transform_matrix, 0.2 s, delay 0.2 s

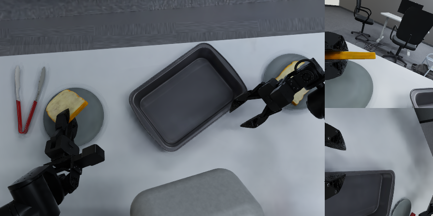R 355 -202 107, -33 62 -71, 79 59 15, 49. L 380 316 124, 88 4 -47, -42 -41 -81, 10. Camera 156 35 1123, 23 -1 -97, -3 -100 0
right matrix: -0.514 0.793 -0.326 0.355 0.514 0.589 0.624 -0.202 0.687 0.153 -0.710 0.107; gripper: 0.049
left matrix: 0.226 -0.417 0.880 0.380 -0.910 -0.413 0.038 0.316 0.347 -0.810 -0.473 0.124; gripper: 0.010

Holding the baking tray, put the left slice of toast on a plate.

right matrix: -0.507 0.804 -0.311 0.360 0.522 0.573 0.632 -0.263 0.686 0.159 -0.710 0.121; gripper: 0.050
left matrix: 0.244 -0.413 0.877 0.377 -0.905 -0.422 0.053 0.327 0.349 -0.807 -0.477 0.116; gripper: 0.004
